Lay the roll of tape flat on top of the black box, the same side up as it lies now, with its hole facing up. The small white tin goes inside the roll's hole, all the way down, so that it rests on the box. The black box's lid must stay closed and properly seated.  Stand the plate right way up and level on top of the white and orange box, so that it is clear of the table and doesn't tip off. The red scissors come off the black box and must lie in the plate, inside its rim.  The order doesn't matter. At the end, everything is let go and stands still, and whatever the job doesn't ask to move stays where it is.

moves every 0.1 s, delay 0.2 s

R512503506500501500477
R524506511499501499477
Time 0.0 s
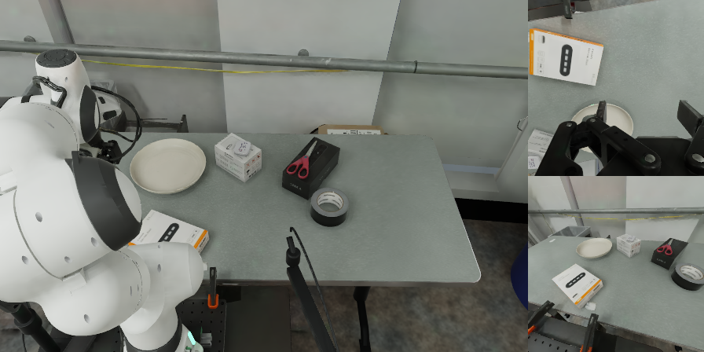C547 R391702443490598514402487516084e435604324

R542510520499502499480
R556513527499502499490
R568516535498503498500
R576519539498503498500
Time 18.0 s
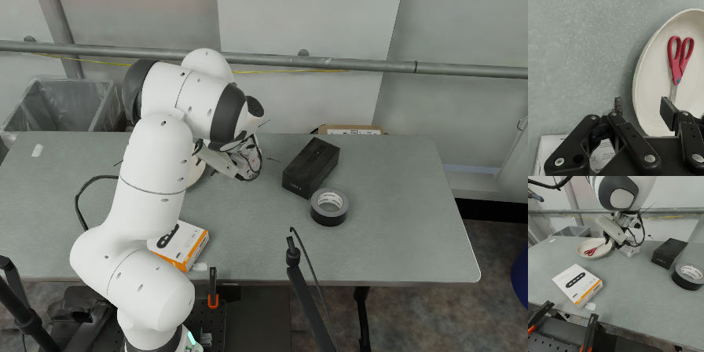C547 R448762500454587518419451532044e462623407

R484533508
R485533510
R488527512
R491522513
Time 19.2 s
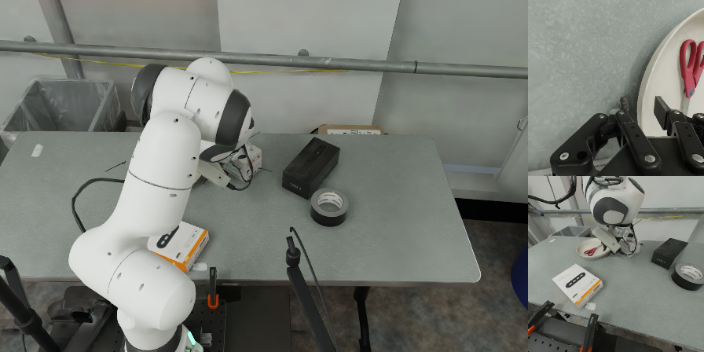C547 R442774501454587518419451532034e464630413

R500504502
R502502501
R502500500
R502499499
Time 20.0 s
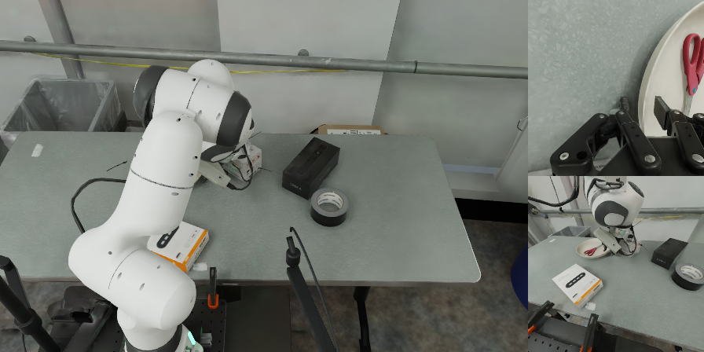C547 R442775503454587519419450532034e464632414

R500498498
R500498498
R500498498
R500498498499500500466
R500498498499500500466
R500498498499500500468
R499498498499500500478
R499498498499500501487
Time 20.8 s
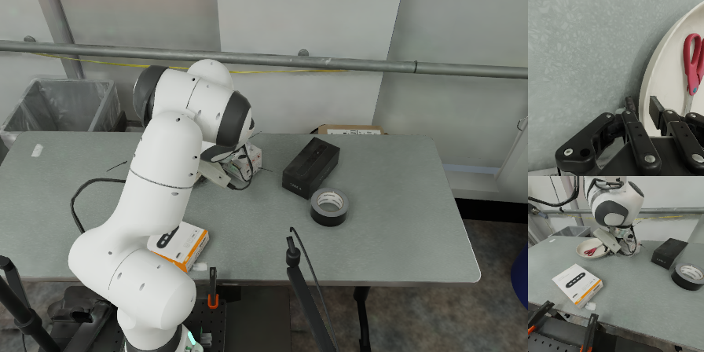C547 R442775503454587518419451532018e464632414

R499499498
R499499498
R499499498
R499499499
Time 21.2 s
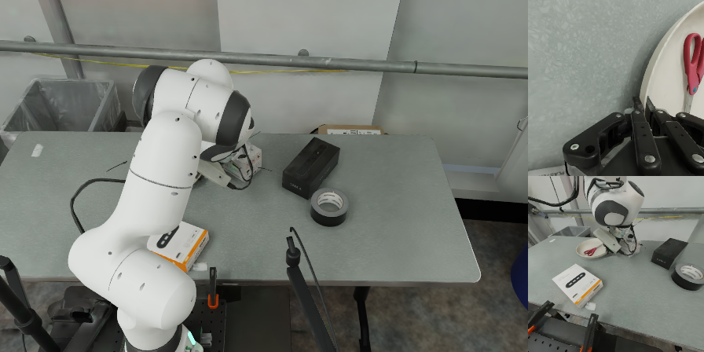C547 R442775503454587518419451532005e463632414

hold
hold
hold
R500489500
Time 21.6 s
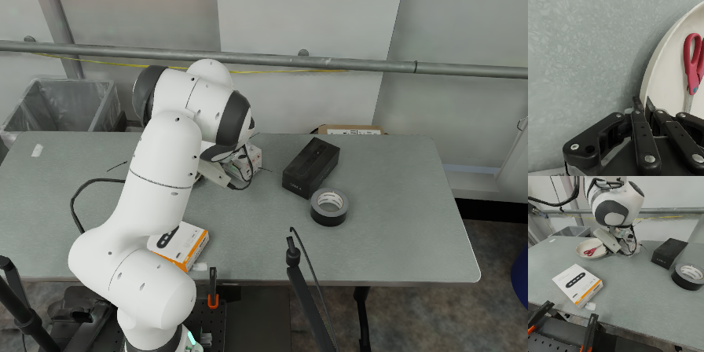C547 R442775502454587518419451532005e463632414

R500480500
R501465496500498499496
R503453491501496499496
R506447475500489499496
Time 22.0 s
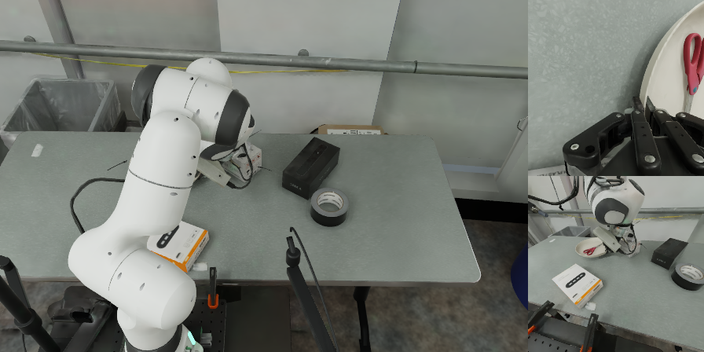C547 R441773503453587518420450532005e463630413

R510444460500483499496
R514454441500474498496
R517465429501467498496
R518481421502463498496
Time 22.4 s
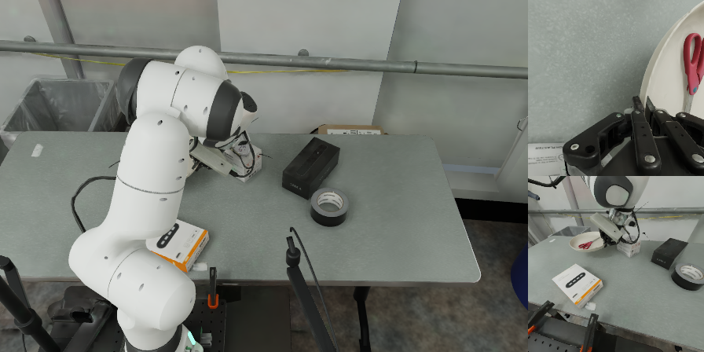C547 R442758497451586512417449524005e460621405

R518492419502461499496
R516500423502461499496
R515504428503462500496
R512508440503467500496
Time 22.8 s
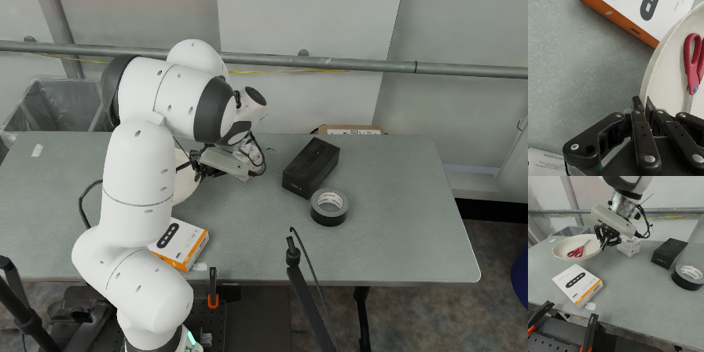C547 R447752475450586494414450496005e458613395

R511511450503471500496
R509514465503478500496
R507516477503483500496
R505511489503489500496
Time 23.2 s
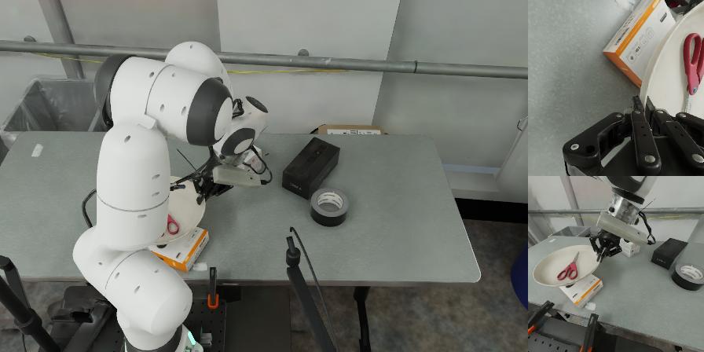C547 R450754456454586480419450470005e457610391

R505508498503493500496
R504506503504495500496
R505505505504496500496
R505505505504496500496
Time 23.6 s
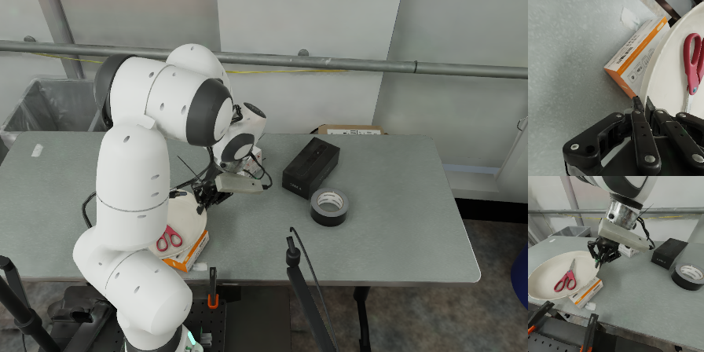C547 R450756451455586476422449464005e457610391

R505505505503496500496
R504505505503497500496
R503504504
R501504503
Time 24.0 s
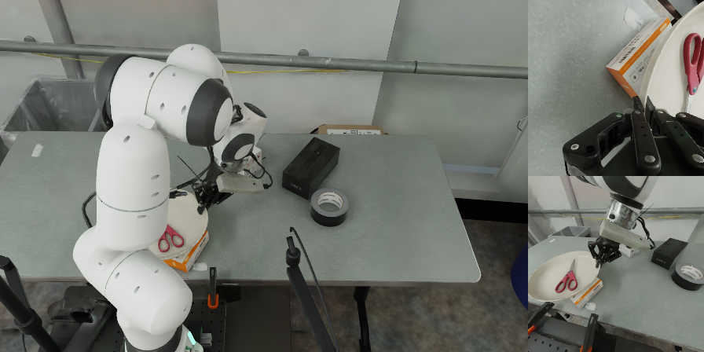C547 R451757451456586476423450461005e458610391

R500503502
R499502502
R499501502
R499499503
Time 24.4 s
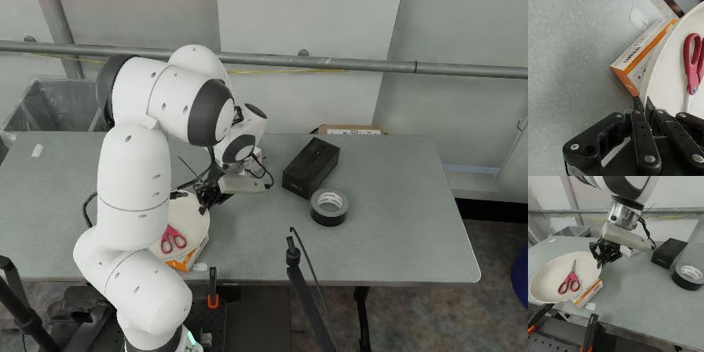C547 R452758452456587477423450459005e458611391

R499499503
R499499502
hold
hold
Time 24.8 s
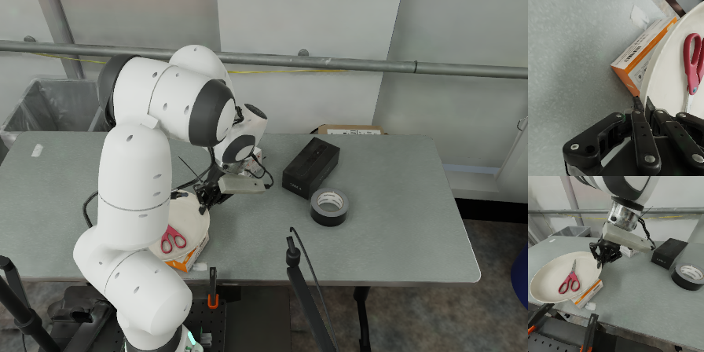C547 R452758452456587477423450459005e458611392

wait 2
R500505500
R500511500
R500515500
R500518500
R500517500
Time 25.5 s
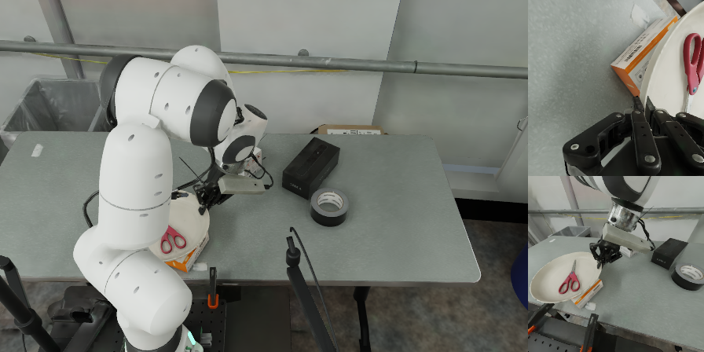C547 R451759452456587477424450459005e459611392

R501514501
R501509501
R502505501
R502502501
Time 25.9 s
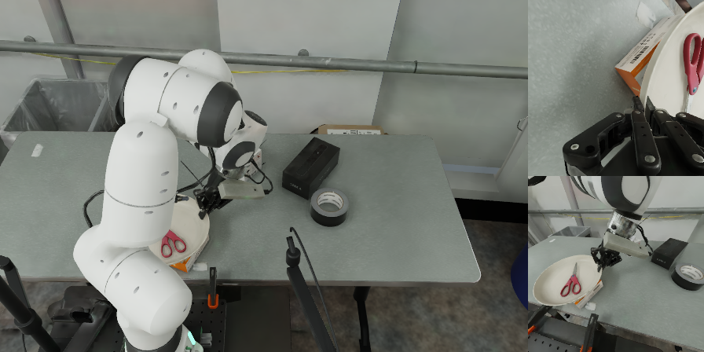C547 R451763452455586477424450460005e461614395

R502501501
R502501500
hold
hold
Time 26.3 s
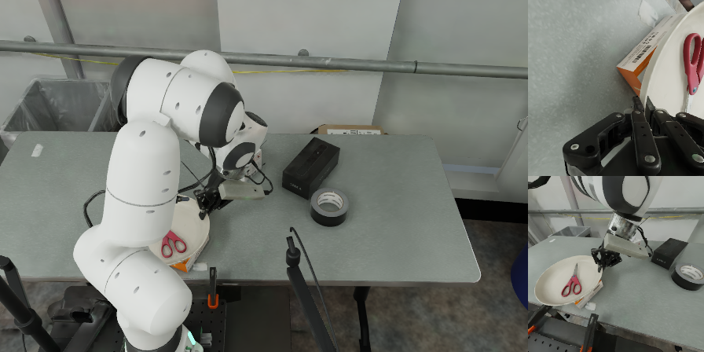C547 R451764452455586477424450460005e462614395

hold
R501501499500500499540
R500500499500500499540
R499500499500499499540
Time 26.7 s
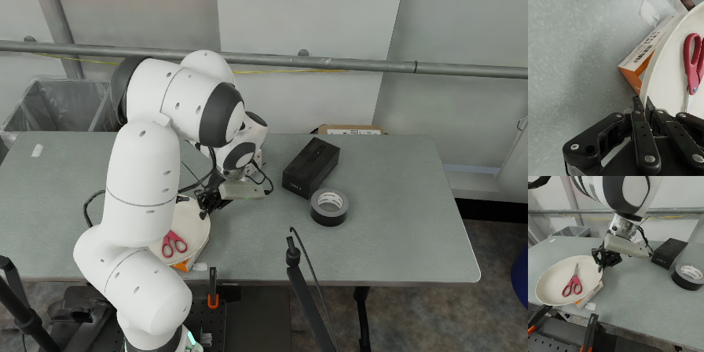C547 R452764452456587477423450460005e462614395

R499499499500500500540
R500487499500500500540
R501475499500500500540
R502457503500501499535
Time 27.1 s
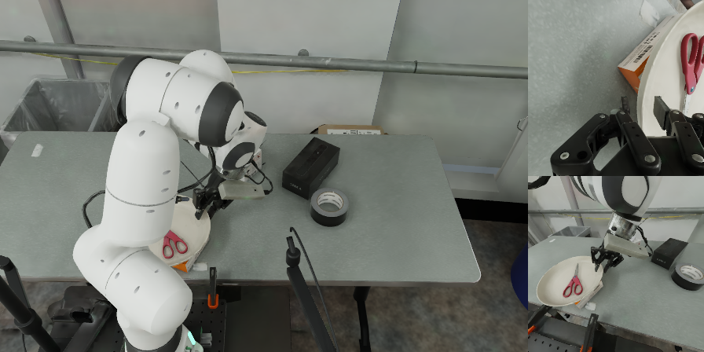C547 R451764452456587477423450459038e461614395

R503441506500503498525
R510434523502509495517
R515433538503515491507
R520446555504521488500
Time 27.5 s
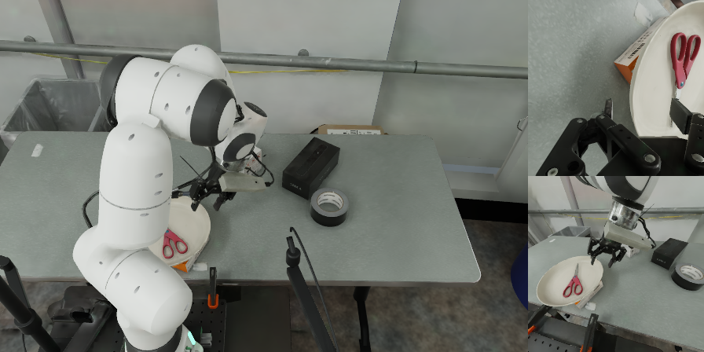C547 R453756455458588478423452459074e458611391

R522459566504524486500
R525476572503526485500
R530489577503527483500
R532500580502528483500
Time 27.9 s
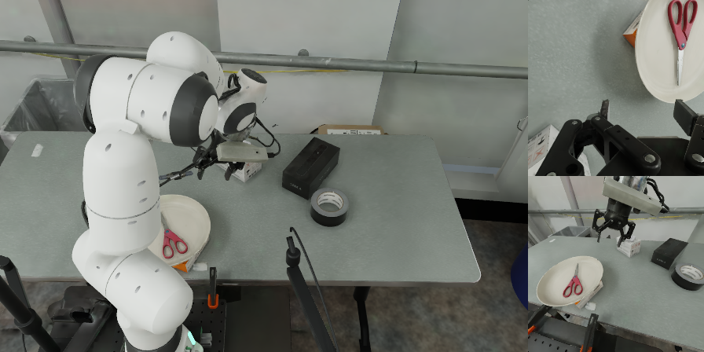C547 R460740471467594490411465472077e453607386

R533508583501528483500
R531513579499527485500
R530516576498525486500
R526518566498522488500
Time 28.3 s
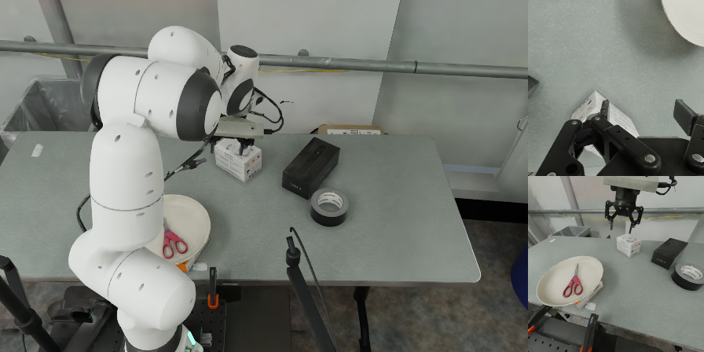C547 R469736492484599500401484495077e453610393

R523519559498519490500
R518521544498514493500
R514522531498511495500
R509516518497507498500
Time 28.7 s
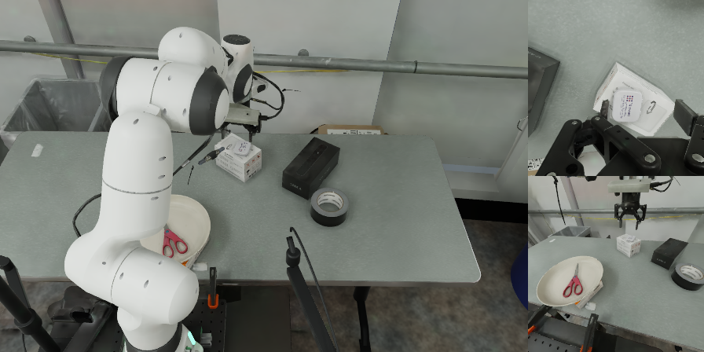C547 R476740510497600501401497515077e455619405

R506510510498505499500
R504504506498504500500
R503501503498503500500
R502500501498503500500
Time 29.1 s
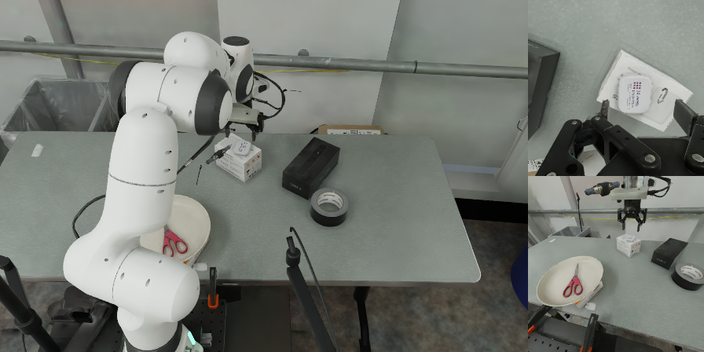C547 R478745516500600501402500520077e455624410

R501500500498503500500
hold
R500502501
R500502501
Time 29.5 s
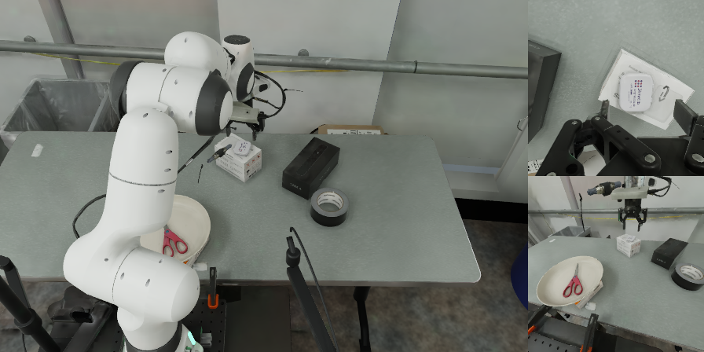C547 R478744516501600500402501522077e455625411

hold
hold
hold
hold
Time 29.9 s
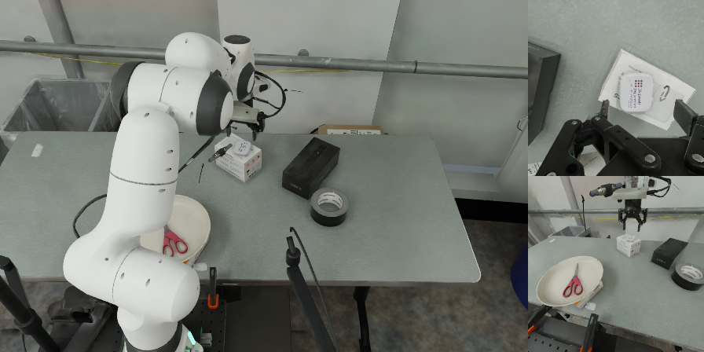C547 R478745516501600499403501523077e456626412

hold
R500509499
R500519498500498500500
R500528498
R500533500
R500530502
R500525503502498500500
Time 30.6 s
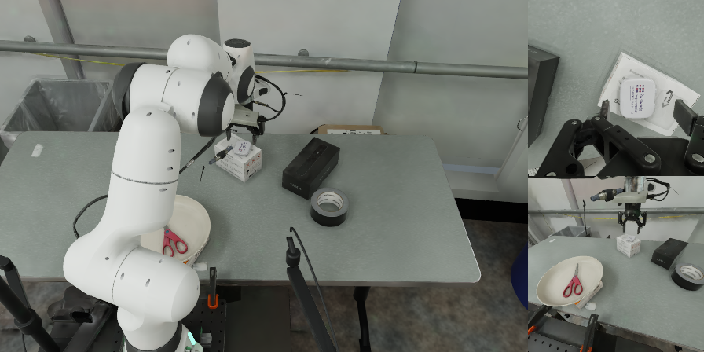C547 R478749515500600498403501522077e456627413

R501515504502498500500
R501507504503498499500
R502502505503498499500
R502500505503498499500
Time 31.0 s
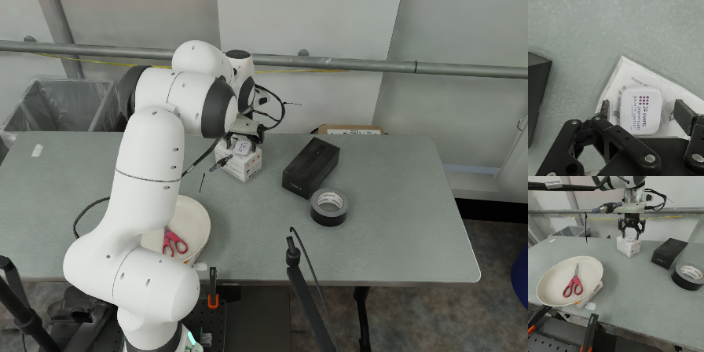C547 R478757515500600497402501522077e457630415

R501500504
R501500504
R501500502
hold
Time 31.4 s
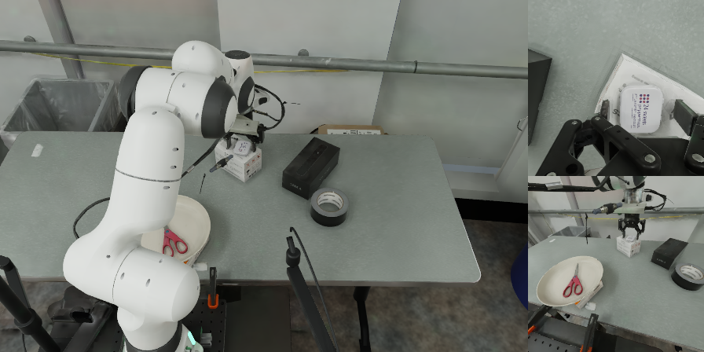C547 R478757515501600498402501521077e457630416

R500501498
R500501497
R499501497
R499500498
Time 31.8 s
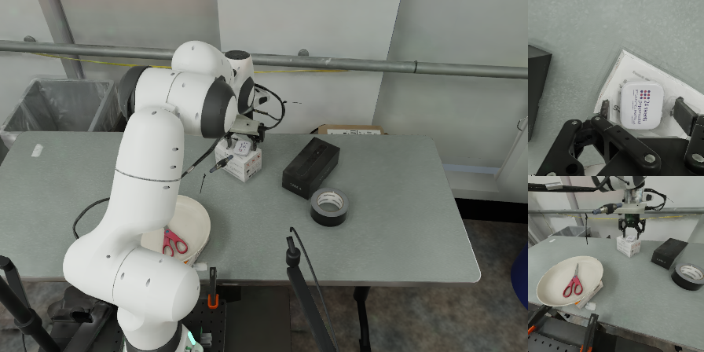C547 R478757516501600500402501521077e457630416

hold
hold
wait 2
R500498499500501501460
R500498499500501501460
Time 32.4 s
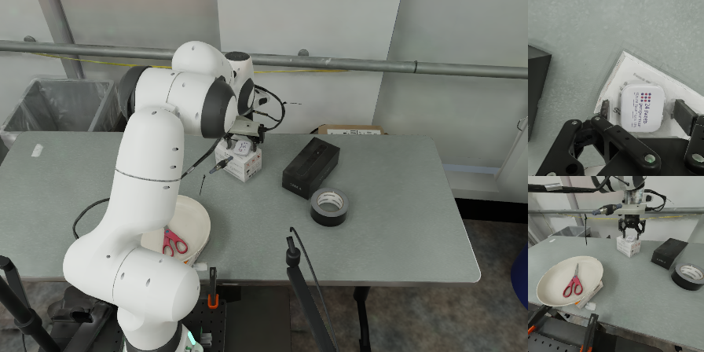C547 R478757516501600499402501520077e457630416

R500498499500501501460
R500498499500501501460
R499498499500501501460
R499499499500500501460
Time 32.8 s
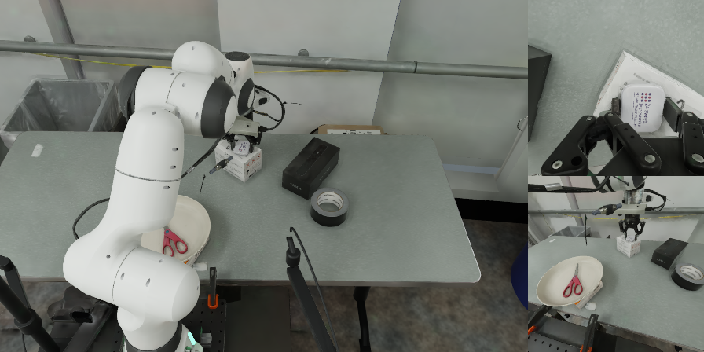C547 R479757516501600500402501520051e457630416

R499499499500500501460
R499499499500500501460
hold
hold
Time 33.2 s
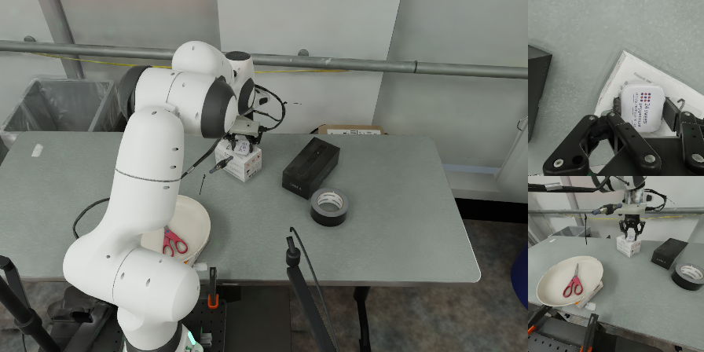C547 R479757516501600500402501520051e457630415

hold
hold
R501491500
R504481500
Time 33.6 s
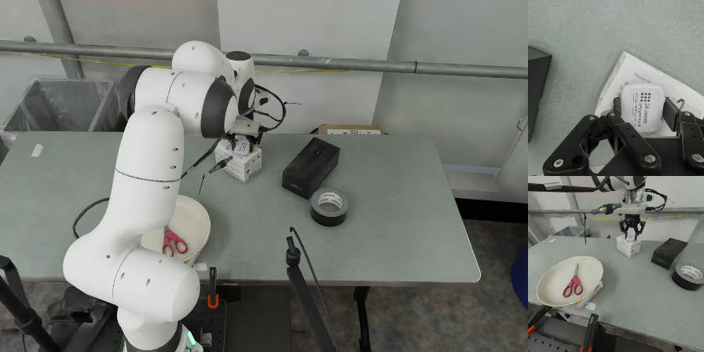C547 R479757516501600500402501520051e457630415

R521477497
R537475494
R558481491
R573487490
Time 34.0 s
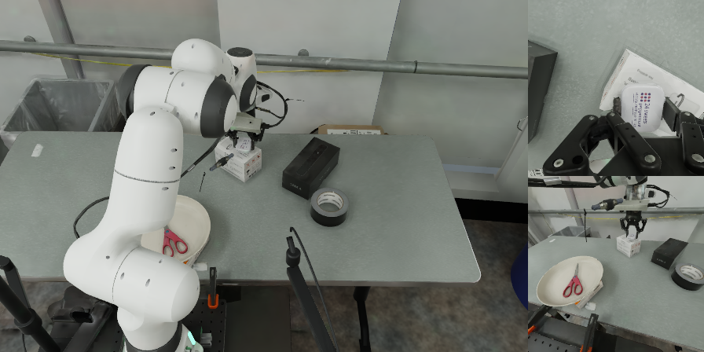C547 R481753516501600501402501520051e458629414

R583495491
R588500492
R585506496
R580512500
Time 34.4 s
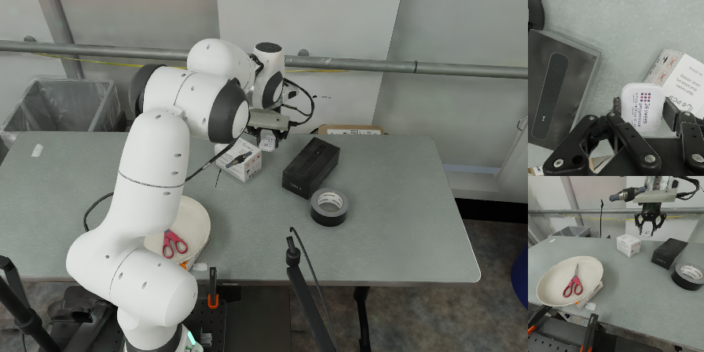C547 R502747511501600501402500520051e464628410

R568518504
R558522506
R542525509
R530527510
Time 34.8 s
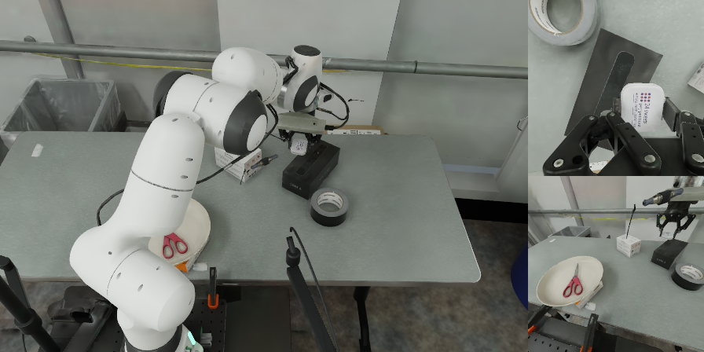C547 R526747506500600501402500520051e472633410

R517521510
R510515510
R506509509
R505506508
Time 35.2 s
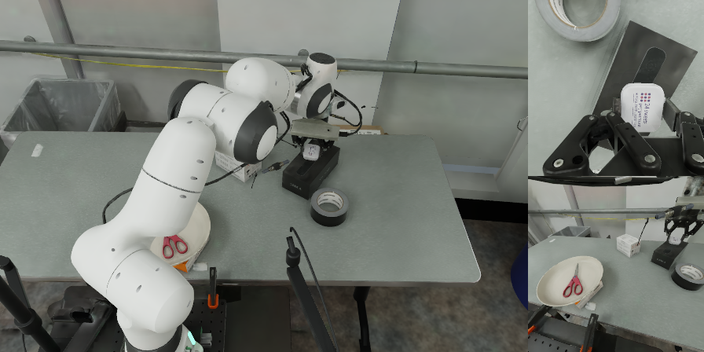C547 R534753507500600501402500520051e477639412

R505505507
R504505506
R504505507
R504504506
